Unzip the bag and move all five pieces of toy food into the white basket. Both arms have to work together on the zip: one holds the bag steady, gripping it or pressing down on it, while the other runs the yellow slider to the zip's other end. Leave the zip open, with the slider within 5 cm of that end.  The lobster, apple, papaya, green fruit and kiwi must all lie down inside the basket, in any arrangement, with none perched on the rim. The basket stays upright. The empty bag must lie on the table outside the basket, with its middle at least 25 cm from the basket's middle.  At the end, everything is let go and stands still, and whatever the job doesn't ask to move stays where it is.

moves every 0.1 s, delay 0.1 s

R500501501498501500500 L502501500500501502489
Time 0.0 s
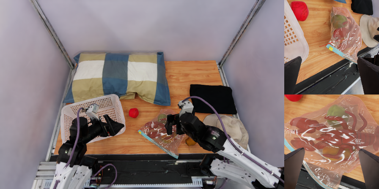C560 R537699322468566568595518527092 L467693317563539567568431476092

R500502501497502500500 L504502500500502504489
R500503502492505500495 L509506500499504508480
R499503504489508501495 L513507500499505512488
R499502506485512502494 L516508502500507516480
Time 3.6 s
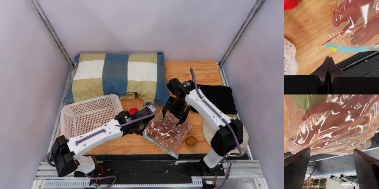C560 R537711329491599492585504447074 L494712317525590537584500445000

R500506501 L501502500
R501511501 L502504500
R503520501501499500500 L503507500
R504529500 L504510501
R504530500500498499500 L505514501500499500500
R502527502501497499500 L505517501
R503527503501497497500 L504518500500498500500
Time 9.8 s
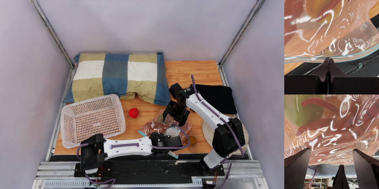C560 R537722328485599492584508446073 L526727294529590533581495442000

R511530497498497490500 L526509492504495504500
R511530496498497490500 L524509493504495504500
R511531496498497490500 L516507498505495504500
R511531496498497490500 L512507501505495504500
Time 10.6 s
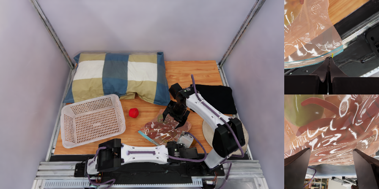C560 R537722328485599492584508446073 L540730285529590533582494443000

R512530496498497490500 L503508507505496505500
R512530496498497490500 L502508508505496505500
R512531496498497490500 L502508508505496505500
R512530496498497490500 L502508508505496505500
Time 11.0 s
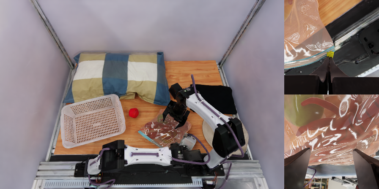C560 R537722328485599492584508446073 L543730283529590533582494443000

R512530496498497490500 L500508509505496505500
R512531496498497490500 L499508510505496504500
R512530496498497490500 L499508510505496504500
R512531496498497490500 L499508510505497504500
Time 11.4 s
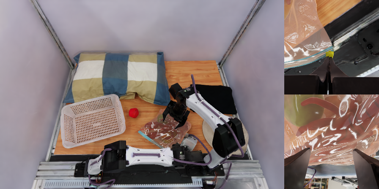C560 R537722328485599492584508446073 L544730283528590534583495444000

R512531496498497490500 L500500500500500500500
R512530496498497490500
R512530496498497490500
R512530496498497490500
R512530496498497490500
R512530496498497490500
R512530496498497490500
R512530496498497490500
R512530496498497490500
R512530496498497490500
R512531496498497490500
R512530496498497490500
R512530496498497490500 L499497500
R512530496498497490500 L499494499
R511529496498497490500 L496485496
R511527497498497490500 L494477494
R510517497499497490500 L488464490500500500521
R509507498499497491500 L482452485500500500521
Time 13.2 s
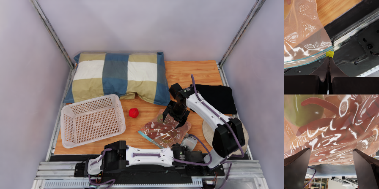C560 R537722328485599492584508446073 L543730283527590534583496444001

R508488499499497492500 L477440489501501497540
R505471500501497493500 L474431496502502494540
R507462499502494495509 L470430516503503493540
R509462493500492498509 L466435532504504493540
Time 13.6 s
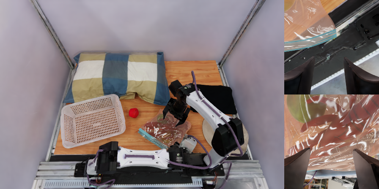C560 R537715331487599494584508446074 L540718280531589533581493442054

R514474487498488499514 L464450541505506496529
R518483485499485500509 L464464545505506499518
R520491485499483502506 L469471539504508499500
R522494486501481504500 L474474533502511499500
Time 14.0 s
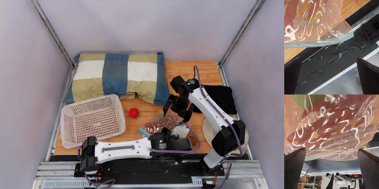C560 R540708329488599492588507453089 L531703292538585537580490441089

R521495485503479506500 L475475532502512498500
R522497483503478507500 L476473533502513497500
R521499483504477507500 L476477534502514497500
R520501485504477507500 L476479533501515497500
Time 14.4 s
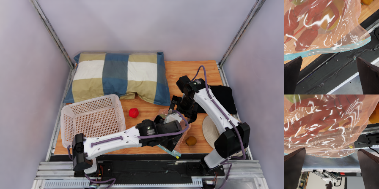C560 R546707327485598491594511467089 L523698304541584537576491436090

R519502485505477508500 L476482533501515498500
R517502487506477508500 L476487532501516499500
R517503488507477509500 L477491531501517499500
R516503490508477509500 L477494530501517499500
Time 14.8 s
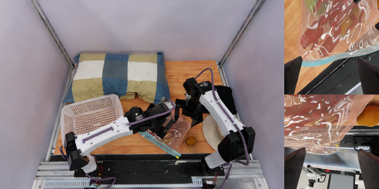C560 R552708323481598488597517483089 L515695318544583535571492430090

R515505490508477509500 L478499529500518500500
R514505491509477509500 L478501528500519500500
R513505491509477509500 L479504527500519501500
R513506491510477509500 L481511526499519502500
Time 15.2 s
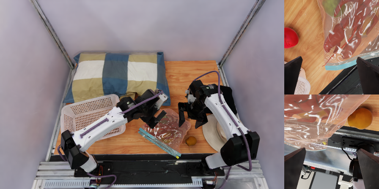C560 R557709320477597488597524500089 L507697330545584530564494423090

R513506492510477509500 L482517525498519503500
R512507492511477509500 L483524524496519504500
R511507493511477509500 L484530522495519505500
R510508492512478509500 L484532520495519505500
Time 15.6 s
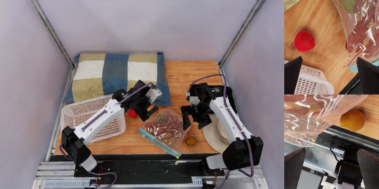C560 R562710318472595489594530518089 L499702340544586525555496416090

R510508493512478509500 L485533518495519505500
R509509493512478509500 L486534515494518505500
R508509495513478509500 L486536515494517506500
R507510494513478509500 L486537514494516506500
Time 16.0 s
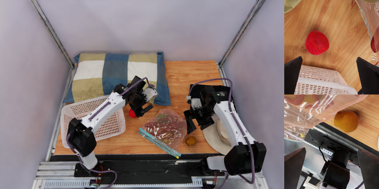C560 R566712315467594491587534535089 L493713348539590516544497410090

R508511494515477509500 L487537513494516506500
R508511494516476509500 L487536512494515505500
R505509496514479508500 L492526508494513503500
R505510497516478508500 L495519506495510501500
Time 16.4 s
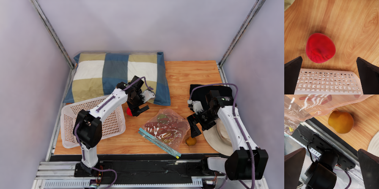C560 R570715313462592494578535553089 L487725353532594508534496406090

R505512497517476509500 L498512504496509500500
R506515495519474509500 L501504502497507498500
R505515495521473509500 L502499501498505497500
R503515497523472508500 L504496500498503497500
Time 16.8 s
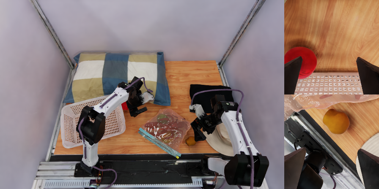C560 R573718310457590497565533569089 L485731355529596503528495404090

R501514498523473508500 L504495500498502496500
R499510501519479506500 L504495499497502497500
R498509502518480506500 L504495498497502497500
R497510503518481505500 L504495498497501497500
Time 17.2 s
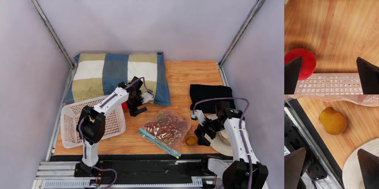C560 R575721309453588503548523585089 L485731355529596503526495404090

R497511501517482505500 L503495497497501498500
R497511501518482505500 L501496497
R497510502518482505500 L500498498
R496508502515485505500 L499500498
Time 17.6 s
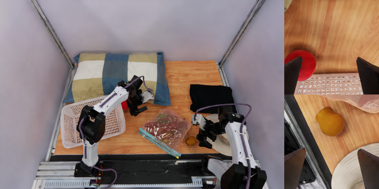C560 R576723308450586507535513593089 L486730355532595502525493403090

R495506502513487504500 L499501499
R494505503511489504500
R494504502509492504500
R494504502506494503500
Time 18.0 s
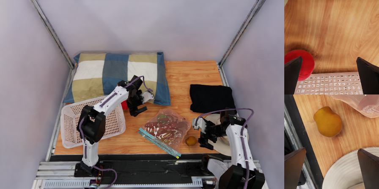C560 R576725308448585509526505596089 L486730354531595500525492404090

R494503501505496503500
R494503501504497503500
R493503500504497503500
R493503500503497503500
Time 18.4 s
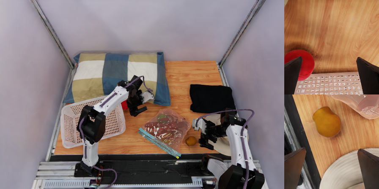C560 R576725308447584510524503597089 L486730354531595500525492404090

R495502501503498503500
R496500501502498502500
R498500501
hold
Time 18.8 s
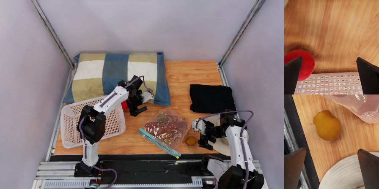C560 R575725308445583511522502598089 L486730354531595500525492404090

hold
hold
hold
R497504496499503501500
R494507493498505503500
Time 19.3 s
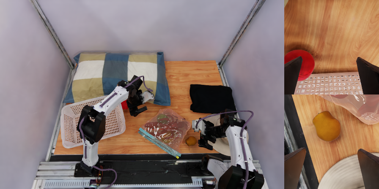C560 R575725308444582511521501598089 L486730354531595500525492404090

R488517493498506504500
R485522497498506504500
R488518501498505502500
R489517506499504501500
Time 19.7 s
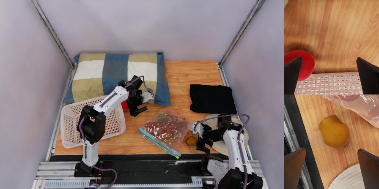C560 R571731305442581511524504597089 L486730354531595500525492404090

R492514509501504500500
R492515508501504500500
R493513508501504500500
R495510509501504500500
